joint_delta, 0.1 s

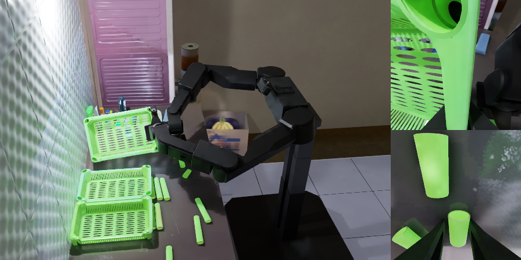R joints -92 14 112 -70 -85 36 65, 604 -35 12, 0 0 -100, 100 5 0, 32. L joints 80 -23 -67 55 86 -50 -46, 698 18 200, 14 -86 -48, -98 -17 3, 12. Torso joints 120. Base. Camera 723 1526 1223, -11 -82 -56, -99 14 0

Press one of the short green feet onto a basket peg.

R501500500504500500499468 L500500500500500500500488 B500500500
